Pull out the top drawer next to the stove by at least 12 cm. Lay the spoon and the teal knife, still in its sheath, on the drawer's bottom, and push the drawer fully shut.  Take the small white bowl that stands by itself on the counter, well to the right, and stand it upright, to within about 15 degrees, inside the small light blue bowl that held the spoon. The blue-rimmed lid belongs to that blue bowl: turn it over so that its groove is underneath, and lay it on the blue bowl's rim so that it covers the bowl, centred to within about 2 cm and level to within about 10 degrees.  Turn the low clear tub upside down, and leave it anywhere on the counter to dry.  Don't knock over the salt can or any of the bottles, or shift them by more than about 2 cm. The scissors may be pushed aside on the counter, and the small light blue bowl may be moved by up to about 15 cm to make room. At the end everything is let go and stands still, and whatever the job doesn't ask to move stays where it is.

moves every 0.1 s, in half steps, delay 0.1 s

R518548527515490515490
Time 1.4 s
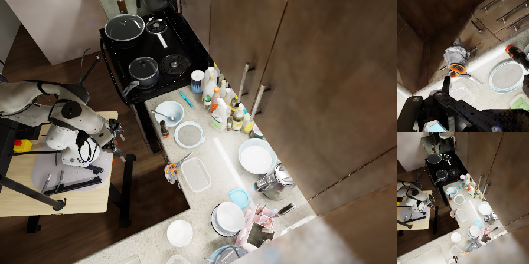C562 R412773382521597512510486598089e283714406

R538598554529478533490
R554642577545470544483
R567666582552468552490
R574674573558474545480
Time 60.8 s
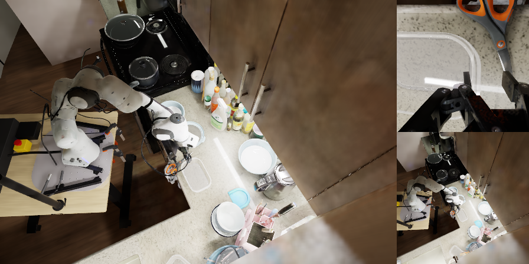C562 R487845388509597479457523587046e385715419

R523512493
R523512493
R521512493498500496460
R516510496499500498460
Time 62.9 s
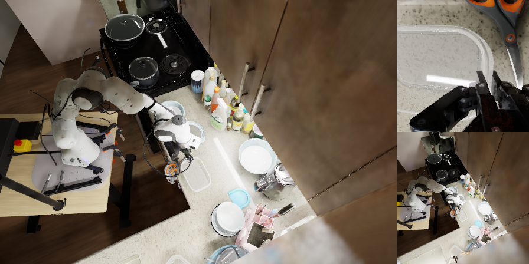C562 R490847387511597478457524587013e388717419

R496498500
R496498500
R496498500
R497498499
R497498499
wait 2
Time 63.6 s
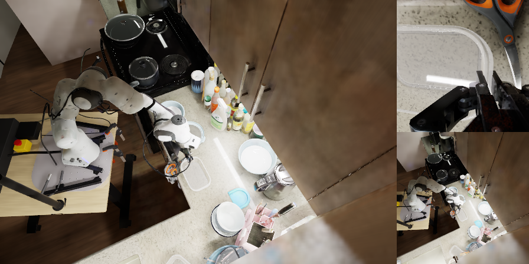C562 R489847387511597478457524587013e388717419

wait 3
R493490483
R483480470
R468482449
R453486431500496500490
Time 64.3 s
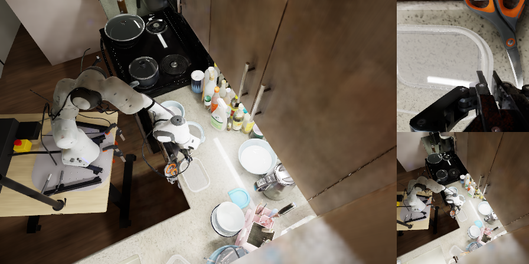C562 R488845384510597478458524588013e386716418

R449492424500492500490
R447498420500492500490
R458504437500492500490
R471508456500492500490
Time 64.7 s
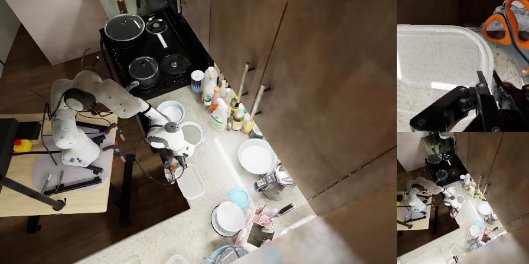C562 R480845373510597478458524588013e384713415

R486506478500492500490
R496504491500492500490
R503500497499494498490
R506498498499494498490
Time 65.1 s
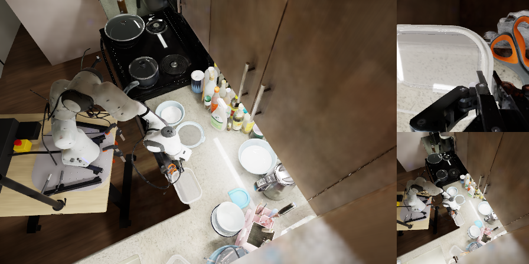C562 R478846370510597478457524587013e383713413

R506498498
R506498498
R504498498
hold
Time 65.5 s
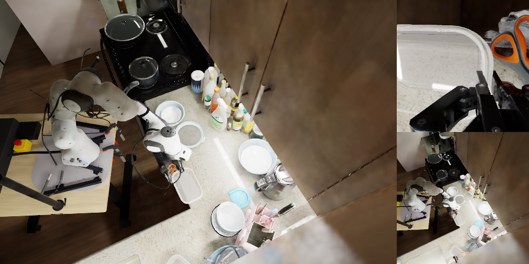C562 R478846370511597478456525586013e383713413

hold
hold
hold
hold
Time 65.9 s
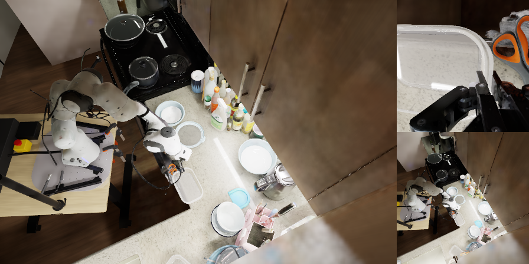C562 R478846370511597478455525586013e383713413

hold
hold
R500500500500500500523
R500500500500500500523
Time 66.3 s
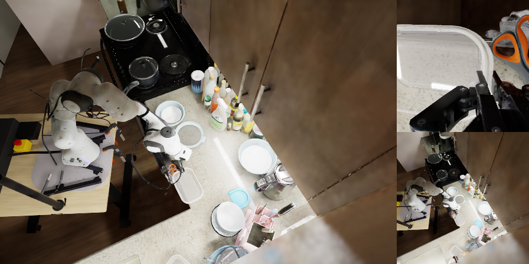C562 R478846370511597478455525586013e383712413

R500500500500500500523
R500502500501500502513
hold
hold
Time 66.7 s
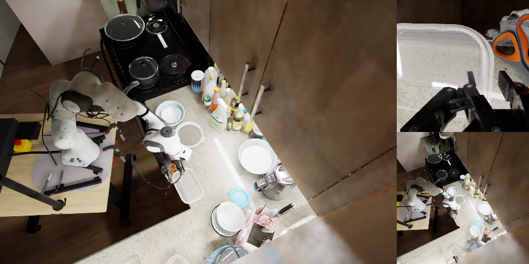C562 R479846370512597478455525586036e383712413

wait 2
R496482506
R493460509
R492448523503496503500
R489442535506494504500
R486458560510482509500
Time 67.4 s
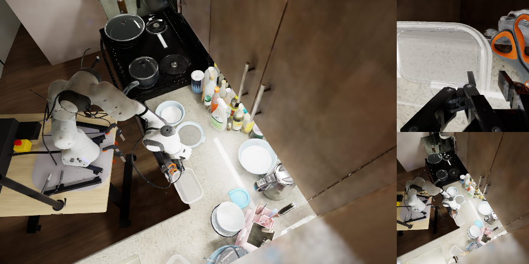C562 R479841372511597480454523585036e380710412

R484480581515472511500
R483498598519466514500
R484510607524464516500
R488510575518474512500
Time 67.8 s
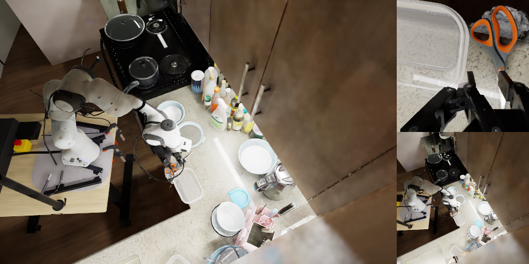C562 R477839385508599488439514578036e377708412

R494506542511486506500
R500500515506496504500
R502498504
R502498504
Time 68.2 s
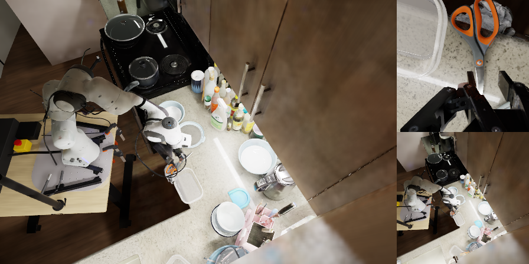C562 R476840389506599492433510574036e377708412

R504498505
R505498507
R504498505
hold
